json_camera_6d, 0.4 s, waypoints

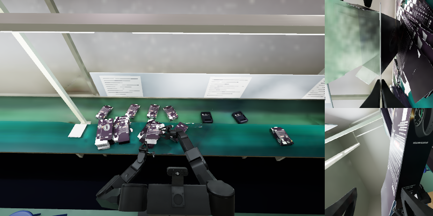R -21 209 1247, -100 -6 5, -3 88 48, 59. L -142 296 1236, 17 -76 63, -1 64 77, 2. Camera 1247, 0 -64 -77
{"right": {"position": [-0.021, 0.209, 1.247], "rotation": [0.069, -0.475, 0.877, -0.031, 0.878, 0.478], "gripper": 0.059}, "left": {"position": [-0.142, 0.296, 1.236], "rotation": [0.985, 0.139, -0.103, -0.010, 0.640, 0.768], "gripper": 0.002}}

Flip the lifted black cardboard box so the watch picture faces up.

{"right": {"position": [-0.030, 0.210, 1.243], "rotation": [0.061, -0.478, 0.876, -0.020, 0.877, 0.480], "gripper": 0.060}, "left": {"position": [-0.142, 0.296, 1.237], "rotation": [0.985, 0.140, -0.103, -0.011, 0.640, 0.768], "gripper": 0.000}}
